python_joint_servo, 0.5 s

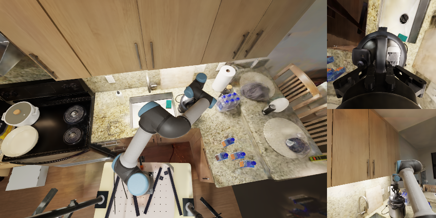R joints -222 -44 67 -113 -90 -151, 659 -412 324, 0 0 -100, 95 32 0, 28. Camera 36 -145 1347, 45 0 -89, 0 -100 0
arm.servo_j([-3.874, -0.774, 1.174, -1.971, -1.573, -2.632])
arm.gripper.move(0.028)

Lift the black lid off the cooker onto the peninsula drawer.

arm.servo_j([-3.874, -0.789, 1.155, -1.938, -1.573, -2.634])
arm.gripper.move(0.000)
